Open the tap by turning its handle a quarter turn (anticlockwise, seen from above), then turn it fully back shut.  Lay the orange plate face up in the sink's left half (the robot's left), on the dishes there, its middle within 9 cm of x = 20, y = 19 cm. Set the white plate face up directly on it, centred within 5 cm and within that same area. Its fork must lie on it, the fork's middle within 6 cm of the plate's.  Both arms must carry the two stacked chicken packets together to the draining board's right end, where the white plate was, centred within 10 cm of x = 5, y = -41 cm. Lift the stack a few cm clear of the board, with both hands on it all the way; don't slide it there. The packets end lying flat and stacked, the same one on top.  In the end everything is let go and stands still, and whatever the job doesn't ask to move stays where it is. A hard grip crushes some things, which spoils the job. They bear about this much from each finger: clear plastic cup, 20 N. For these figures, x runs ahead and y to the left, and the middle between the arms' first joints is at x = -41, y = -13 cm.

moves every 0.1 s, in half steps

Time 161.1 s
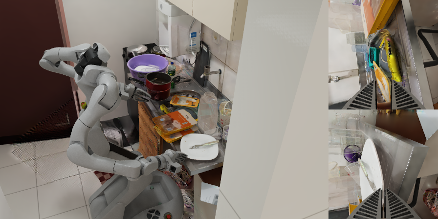C535 R532804572566541563470591472005e402751528 L477783693590543509457590499028e327700688

R495492470
R493486469
R493472474
R493460480500496500496
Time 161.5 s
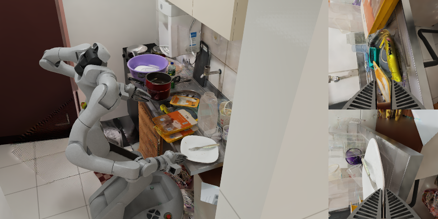C535 R531800567565542563469591472004e402749524 L477783693590543509457590499028e327700688

R493440486501492498496
R491426490501488498496
R488422493499484497495
R486422492498480499495
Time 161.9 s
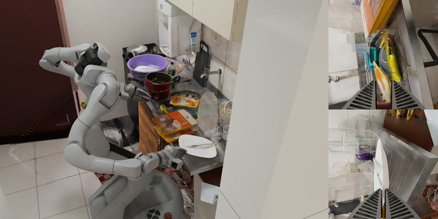C535 R530786564560541569472591469005e404745514 L477783693590543509457590499028e327700688

R485436494500480500495
R487450495498482499495
R493470495498490499495
R496482498501494498495
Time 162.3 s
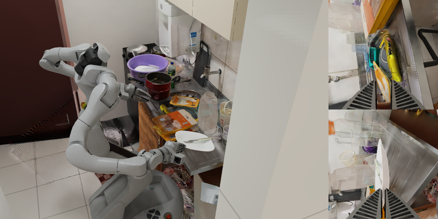C535 R528779564553542574475591466005e408740505 L477783693590543509457590499028e327700688

R496490498
R501486498e498488488
R503486499e497490490
R503492497
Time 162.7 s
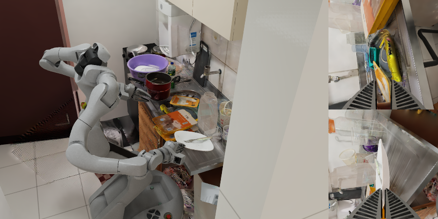C535 R528778564552542574476591466005e408739503 L477783693590543509457590499028e327700688

R503492497
R503492497
R503492499
R501496498
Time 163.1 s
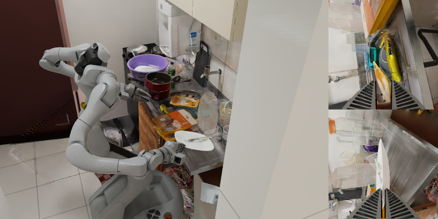C535 R528778564552541574476591466005e408739503 L477783693590543509457590499028e327700688

R501496498
hold
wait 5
R499506497503500499495
R498510495503502497495
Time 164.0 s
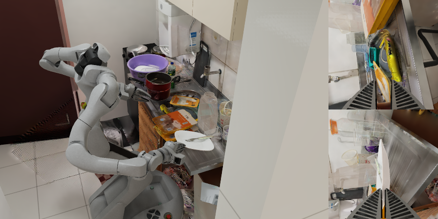C535 R528778563553540575477592467005e408740504 L477783693590543509457590499028e327700688

R497526490507502492495
R498534488511500489495
R497542486516502487495e509530532
R497542486518502483495e510526528
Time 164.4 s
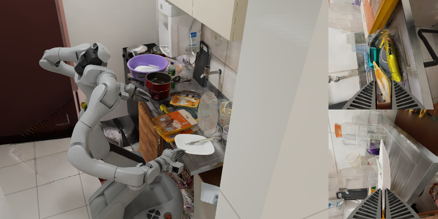C535 R527785559557529577485596475006e409745510 L477783693590543509457590499028e327700688

R493550484516502487495
R496548490515502489495
R497544497513502488495e510502497
R499540497510502491495e505494487
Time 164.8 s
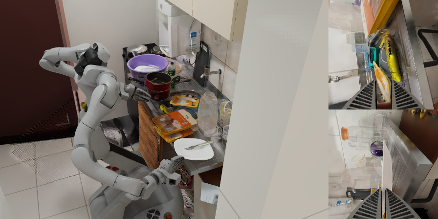C535 R526794557560515578493599486006e411748513 L477783693590543509457590499028e327700688

R495536491503500497494
R495530496503500497494
R497528501
R499528502502500496494
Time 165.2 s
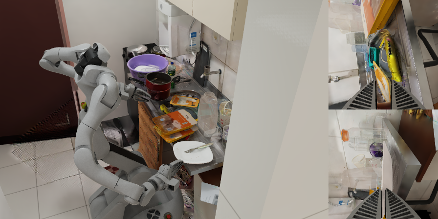C535 R526798555561511578496599489006e413748512 L477783693590543509457590499028e327700688

R498522504
R498522504
R498520506
R498522506
